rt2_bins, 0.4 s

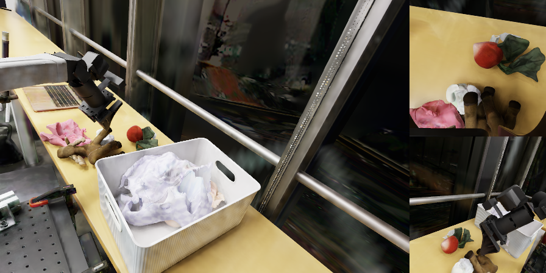R 477 329 140, 52 31 -79, 38 -92 -10, 61. Camera 281 -387 560, 62 62 -49, 77 -60 22

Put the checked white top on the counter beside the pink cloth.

0 126 125 160 138 114 123 47
